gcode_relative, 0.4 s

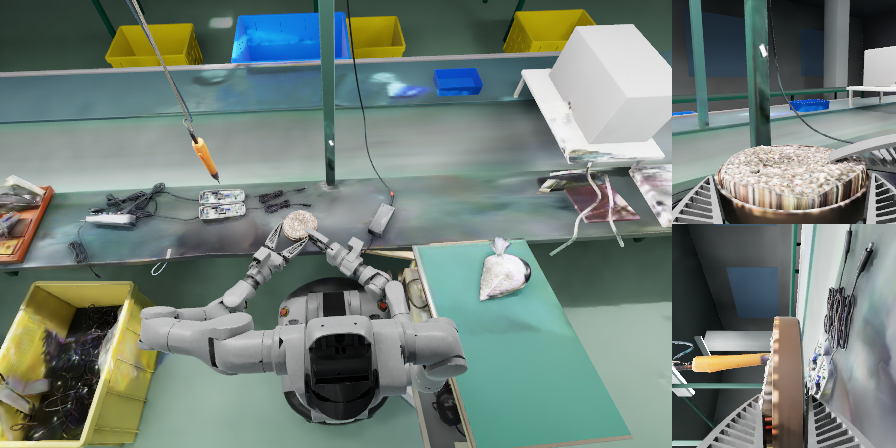R 530 87 72, 67 75 0, 0 -1 -100, 32. L 532 145 78, 81 -58 -5, -58 -81 1, 114. Camera -179 12 1275, 53 -2 -85, -5 -100 0

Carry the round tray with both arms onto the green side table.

T1 G91 G1 X-5.3 Y-82.1 Z8.4 A-0.2 B-0.1 C-6.5 S29.0
T2 G91 G1 X1.0 Y-83.2 Z7.6 A-0.2 B-0.1 C-6.5 S73.5
